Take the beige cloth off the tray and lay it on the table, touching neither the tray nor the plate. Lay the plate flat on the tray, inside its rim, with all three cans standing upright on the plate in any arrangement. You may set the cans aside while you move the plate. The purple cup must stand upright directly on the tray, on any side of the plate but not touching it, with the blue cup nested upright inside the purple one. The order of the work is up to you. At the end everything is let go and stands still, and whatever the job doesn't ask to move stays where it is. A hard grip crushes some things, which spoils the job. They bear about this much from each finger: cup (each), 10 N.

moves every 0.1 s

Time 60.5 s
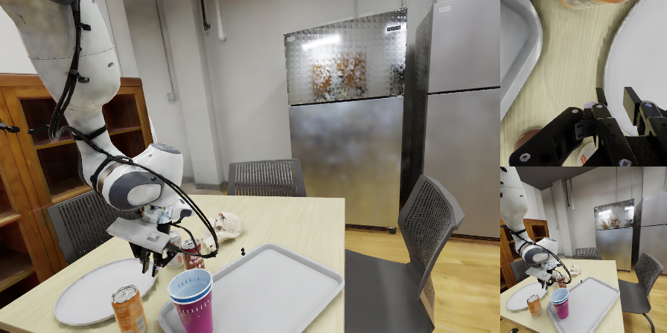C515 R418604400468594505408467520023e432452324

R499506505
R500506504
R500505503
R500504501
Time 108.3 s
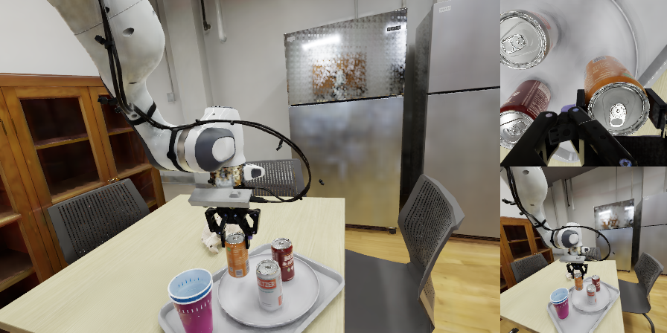C515 R478592399498600499403498523059e437451319

R515526507500498497490
R514523506500497497490
R514521506499497497490
R513520505499497497490
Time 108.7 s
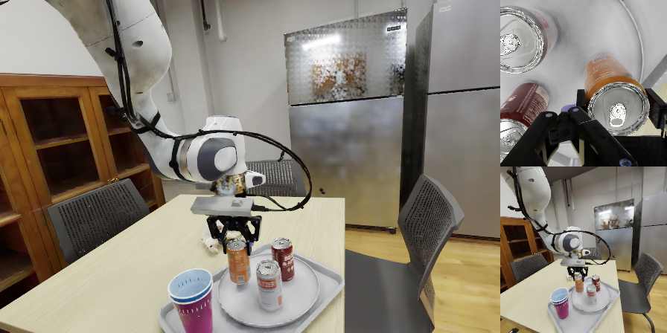C515 R478597399498600499403498523059e438453322

R513517505499497497490
R513514505499498497490
R513511505500498497490
R513510505500498497490
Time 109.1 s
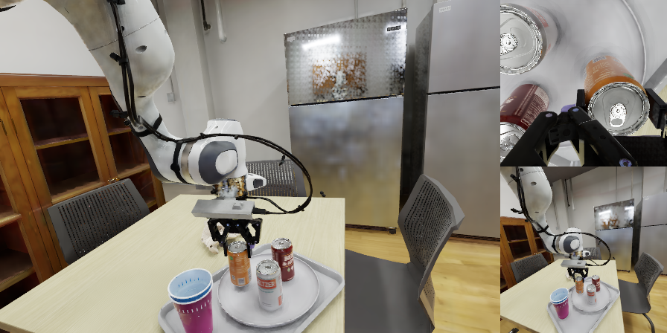C515 R479598400498600499403498523059e439454323

R512509504500498497490
R512510503499498497490
R510509503499498498490
R507507503
